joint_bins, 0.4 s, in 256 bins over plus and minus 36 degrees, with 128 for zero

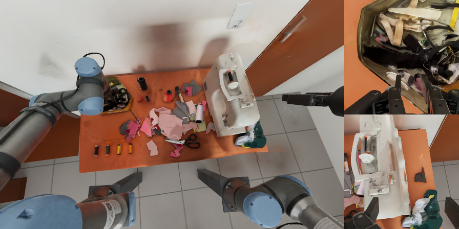R joints -73 -55 -111 -77 83 15, 376 -412 421, 46 0 -89, -1 -100 -1, 88. L joints -83 -103 -112 -54 100 -39, 525 320 95, -1 16 -99, 70 -70 -12, 29. Camera 223 1 806, 28 -4 -96, -5 -100 2

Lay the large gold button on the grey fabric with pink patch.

128 128 128 128 128 128 255 137 99 156 151 139 79 86
